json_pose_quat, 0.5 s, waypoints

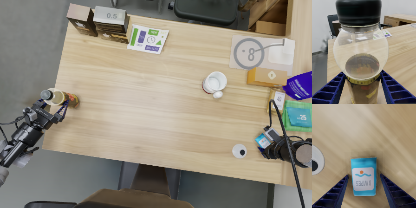R 263 -543 15, 13 12 -98, 71 -70 0, 71. L 331 430 124, 90 -39 -20, -40 -92 -1, 67. Camera 282 1 908, 10 1 -99, 15 -99 0
{"right": {"position": [0.263, -0.543, 0.015], "rotation": [0.033, -0.919, -0.385, -0.082], "gripper": 0.071}, "left": {"position": [0.331, 0.430, 0.124], "rotation": [0.125, 0.757, -0.164, 0.620], "gripper": 0.067}}

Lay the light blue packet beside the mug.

{"right": {"position": [0.265, -0.542, 0.013], "rotation": [0.034, -0.918, -0.386, -0.085], "gripper": 0.036}, "left": {"position": [0.330, 0.430, 0.123], "rotation": [0.127, 0.760, -0.163, 0.616], "gripper": 0.103}}
